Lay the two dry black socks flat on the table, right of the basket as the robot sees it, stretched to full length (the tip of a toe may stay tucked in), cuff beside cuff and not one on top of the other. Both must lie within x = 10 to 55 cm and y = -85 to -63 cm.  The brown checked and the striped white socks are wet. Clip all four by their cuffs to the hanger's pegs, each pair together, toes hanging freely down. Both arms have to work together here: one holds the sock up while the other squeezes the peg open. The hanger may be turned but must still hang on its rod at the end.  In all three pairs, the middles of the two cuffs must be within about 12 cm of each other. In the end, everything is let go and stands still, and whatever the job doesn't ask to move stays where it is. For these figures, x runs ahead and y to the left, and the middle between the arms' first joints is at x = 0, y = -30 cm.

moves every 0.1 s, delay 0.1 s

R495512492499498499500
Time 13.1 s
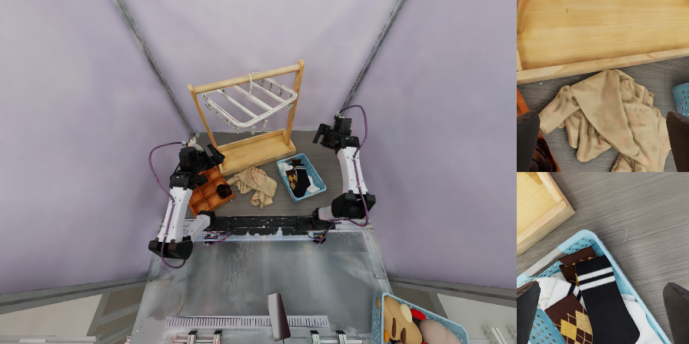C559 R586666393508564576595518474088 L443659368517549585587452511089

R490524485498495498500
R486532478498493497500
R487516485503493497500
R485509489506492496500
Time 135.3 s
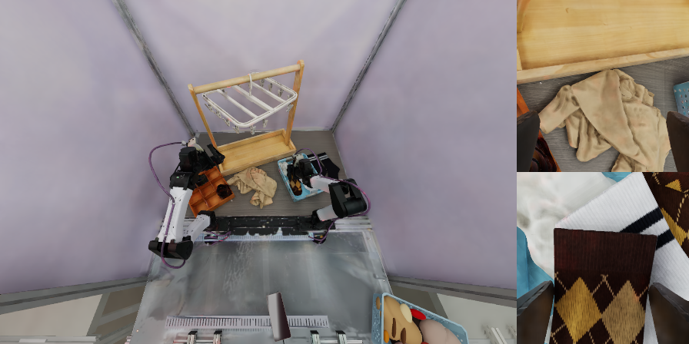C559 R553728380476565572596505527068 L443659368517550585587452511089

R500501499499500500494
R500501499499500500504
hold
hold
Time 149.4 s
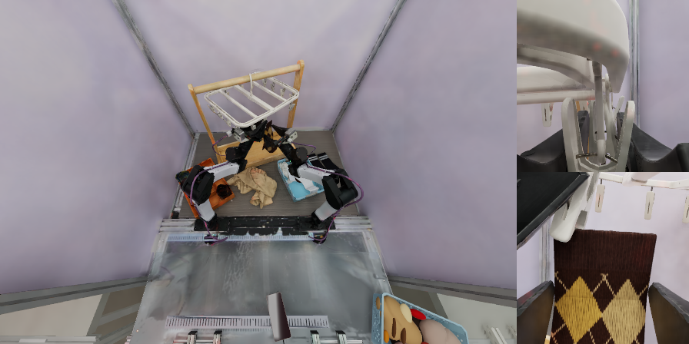C559 R509639397441446560575490565068 L504620389548426546568498427019

R500496497
R500498497
R500497496
R500497496
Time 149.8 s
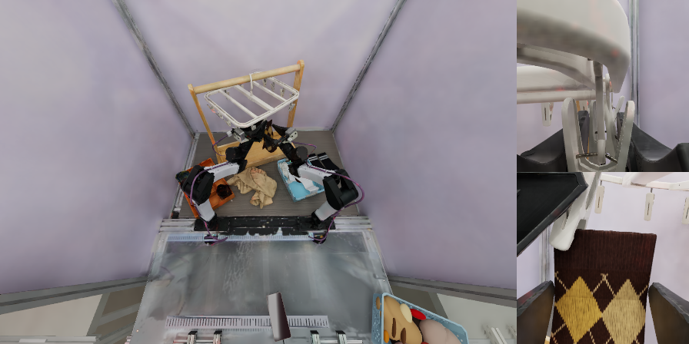C559 R509639397440447560575490565067 L504620389548426546568498427019

R500497497
R500499498
hold
hold
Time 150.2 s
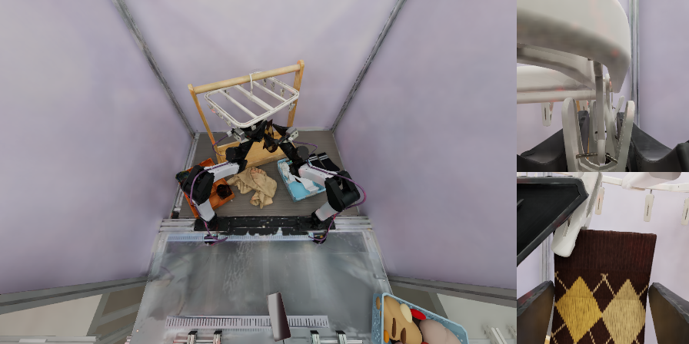C559 R509638397440447561575490565068 L505620389548426546568498427019

hold
hold
hold
L500500501500500500514
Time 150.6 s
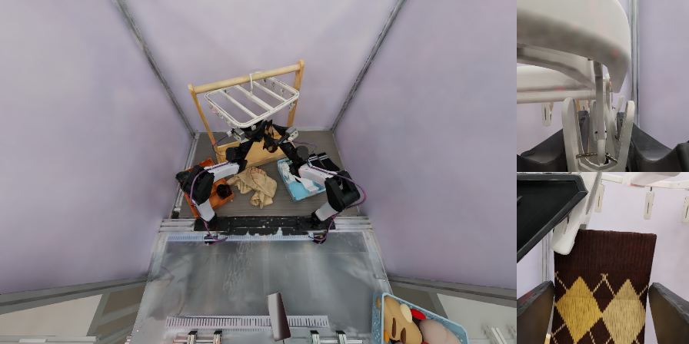C559 R509638397440448561575490565067 L505620389548426546568498427019

L500500500500500500510
L500500501500500500507
L495496502
L494494502500498497500
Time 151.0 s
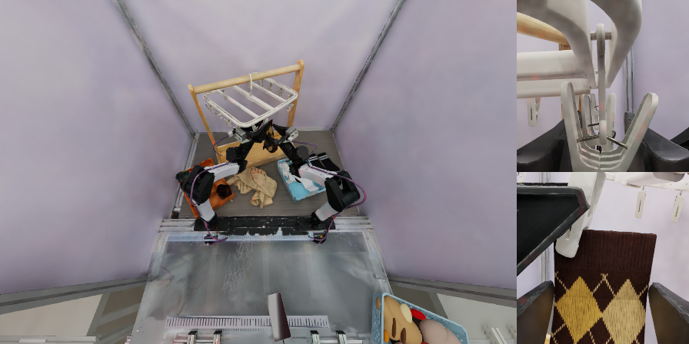C559 R509638397441448561575490565067 L506622389551427546566500425029

L494494502501498497500
L495494502501497497507
L495494501501497498507
L495494501503492499510
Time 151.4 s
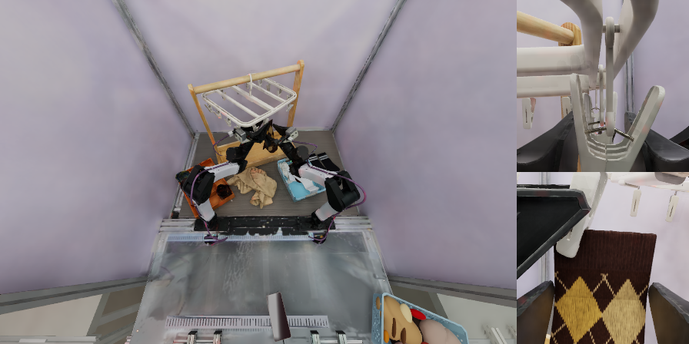C559 R509638397441448561575490565067 L506622389551427546566500425032

L495493500504487501506
L496494500504486501508
L496494500504487501505
L494495500503490501500
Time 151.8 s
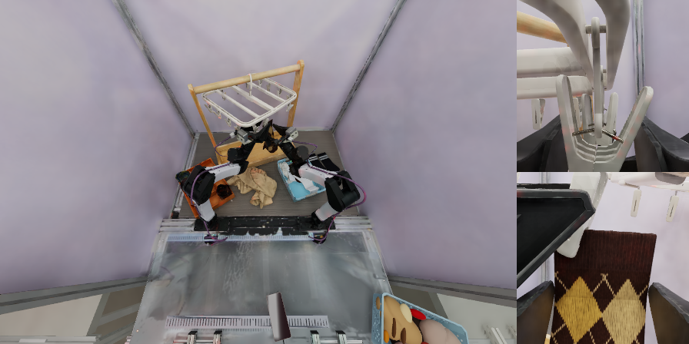C559 R509638397441448561576490565067 L507622389548427548572501430042

L494496500503493501500
L492503495501495502500
L489509491499497503500
L483516484498497505500
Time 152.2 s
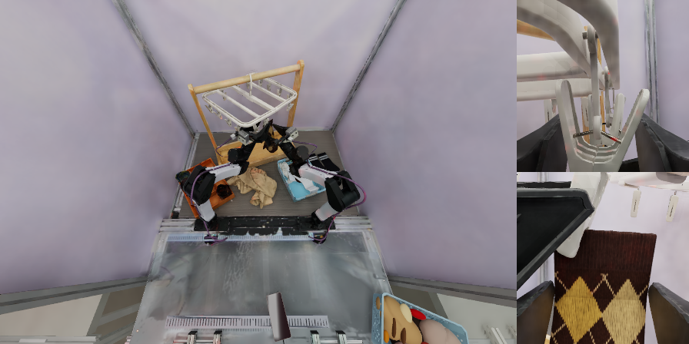C559 R510638397441448562576490564067 L505624389546427551575502434043

L480517479497498506500
L472509472499498504500
L466499468
L464492466504499500500
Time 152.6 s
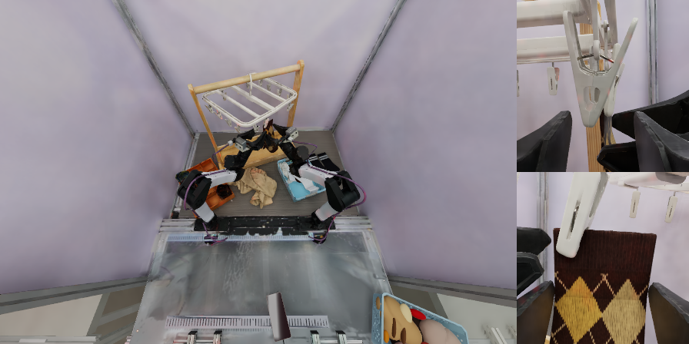C559 R510638397441447561576490564067 L501631384549433555576501435043

L462490465504499500500
L461493466504499500500
L463495467503500500500
L466497466501502500500
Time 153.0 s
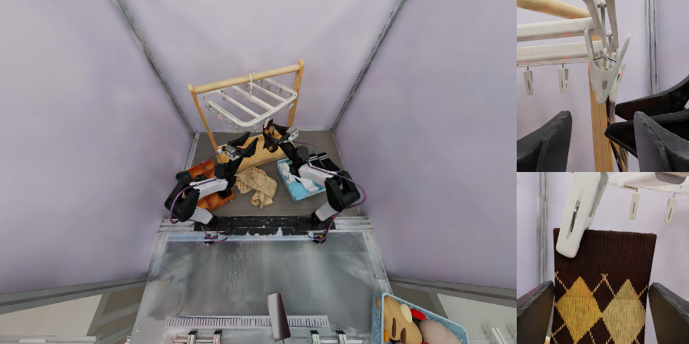C559 R510637397441447561576490564067 L489630372548431554576503436043

L469502465499504501500
L472506466497506501500
L481505476497505502500
L487507481496505502500
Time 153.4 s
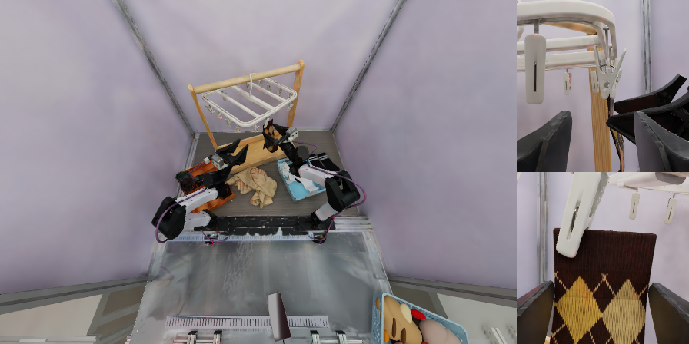C559 R510637397441447561576490564067 L479628360548430552575502433043

L491512486495505503500
L491516487494505504500
L491511487495504503500
L493508489496504502500
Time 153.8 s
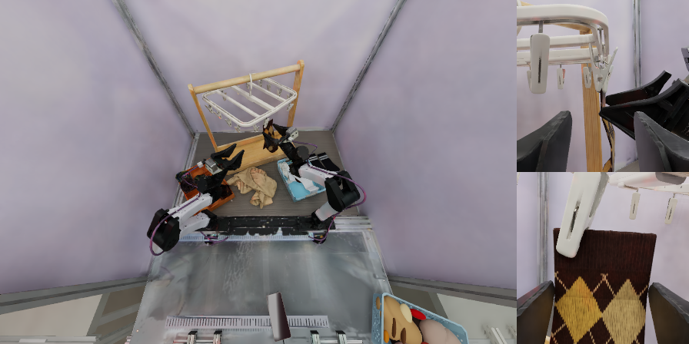C559 R510637397441447561576490564067 L476630356551432553572500431043

L495509492496504502500
L495511495496503503500
L495511495496503503500
L495509493497503503500
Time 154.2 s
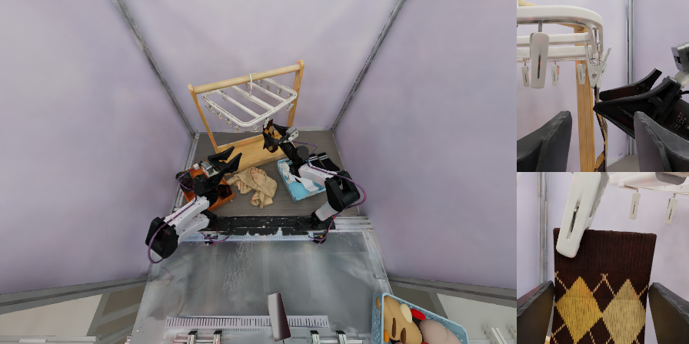C559 R510637397441447561576490564067 L473631353553433552570499428043

L495508493497502502500
L497508496497502502500
L499508499497501502500
L500507502
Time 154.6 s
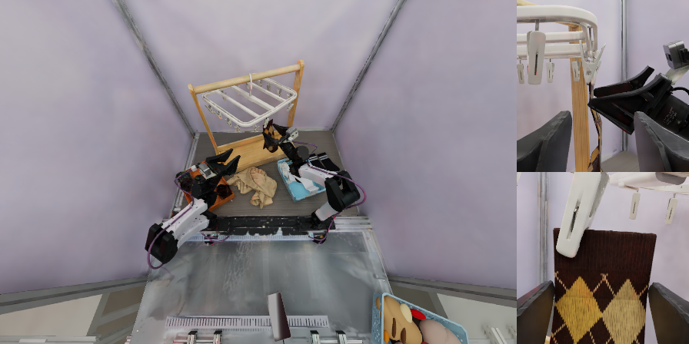C559 R510637397441447561576490564067 L472631350554434552568499427043

L500506502
L499505501
L499504501
L499504501
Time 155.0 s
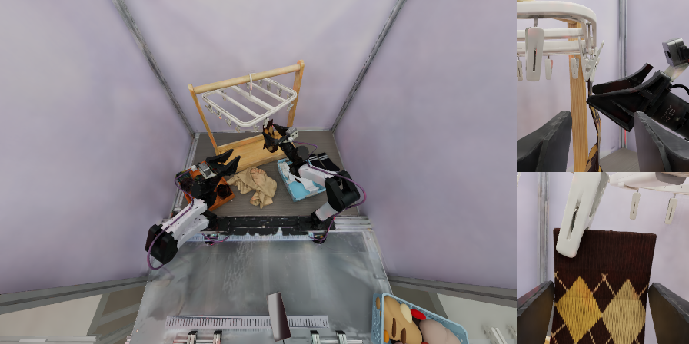C559 R510637397441447561576490564067 L472631350555435552568498427043

L499503501
hold
hold
hold
